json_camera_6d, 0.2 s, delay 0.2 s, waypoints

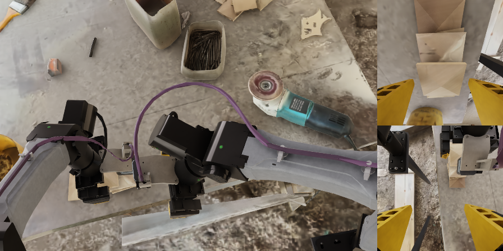R -39 121 721, -44 42 79, -16 -90 39, 93. L -210 118 846, 10 39 92, 16 90 -40, 92. Camera 849, -11 -39 -91
{"right": {"position": [-0.039, 0.121, 0.721], "rotation": [-0.885, -0.045, -0.464, -0.160, -0.905, 0.394], "gripper": 0.093}, "left": {"position": [-0.210, 0.118, 0.846], "rotation": [0.981, -0.192, -0.027, 0.165, 0.902, -0.400], "gripper": 0.092}}

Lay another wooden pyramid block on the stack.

{"right": {"position": [-0.039, 0.121, 0.721], "rotation": [-0.885, -0.045, -0.463, -0.160, -0.904, 0.396], "gripper": 0.093}, "left": {"position": [-0.214, 0.101, 0.807], "rotation": [0.982, -0.186, -0.035, 0.158, 0.906, -0.393], "gripper": 0.093}}
